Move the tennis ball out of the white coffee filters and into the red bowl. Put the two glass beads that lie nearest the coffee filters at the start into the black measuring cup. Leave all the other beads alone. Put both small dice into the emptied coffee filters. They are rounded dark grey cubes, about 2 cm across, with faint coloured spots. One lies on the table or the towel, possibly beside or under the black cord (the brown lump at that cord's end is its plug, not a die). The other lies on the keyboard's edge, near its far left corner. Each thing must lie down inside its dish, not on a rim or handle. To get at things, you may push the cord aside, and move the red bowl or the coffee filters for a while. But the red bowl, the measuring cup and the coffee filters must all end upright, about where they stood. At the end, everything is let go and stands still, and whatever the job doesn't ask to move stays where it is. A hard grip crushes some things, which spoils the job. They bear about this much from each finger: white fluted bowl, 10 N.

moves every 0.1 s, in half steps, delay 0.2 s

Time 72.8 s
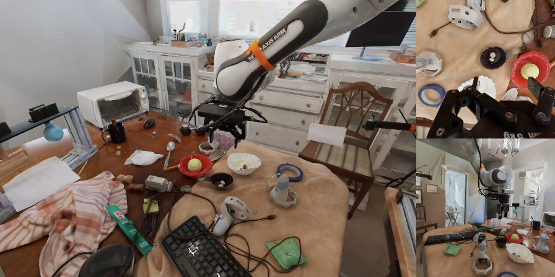C532 R509605402499600500408499538089e590483333

hold
hold
hold
R499504502
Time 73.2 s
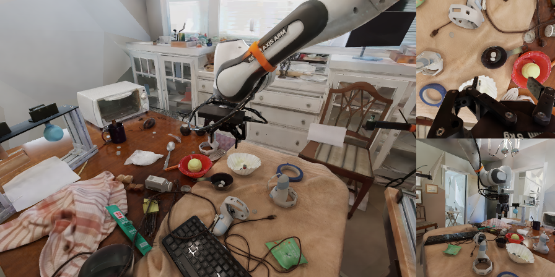C532 R509604402500600501408499539089e590483332

R498504503
R496504502
R496504502
R494502501
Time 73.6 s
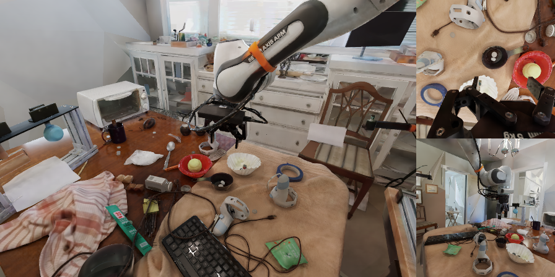C532 R510605402500600501408500539089e589483332

R493500503
R493498503
R496498502
hold
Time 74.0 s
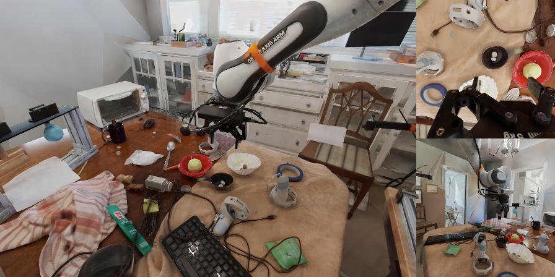C532 R509605402500600501408500539089e589483332

hold
hold
hold
hold
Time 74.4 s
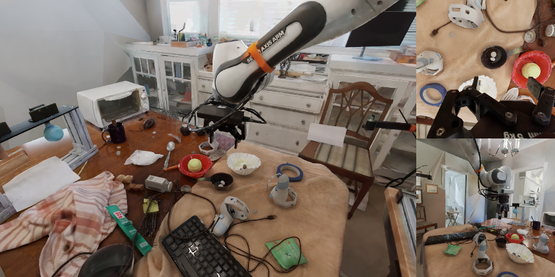C532 R509605402500600501408500539089e589484332

hold
hold
hold
hold
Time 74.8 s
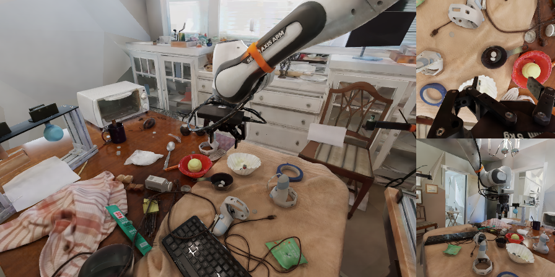C532 R509605402500600501408500539089e589484332

hold
hold
hold
hold
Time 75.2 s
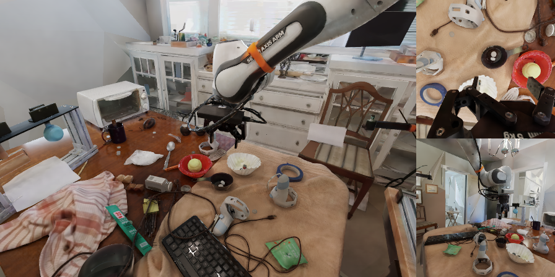C532 R509605402500600501408500539089e589484332

hold
hold
hold
hold
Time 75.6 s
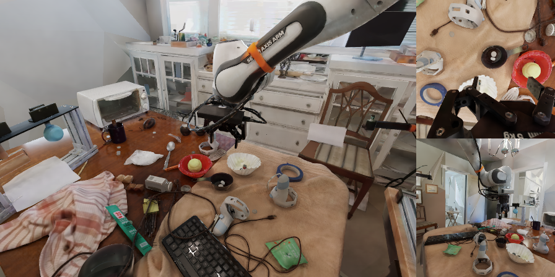C532 R509605402500600501408500539089e589484332

done
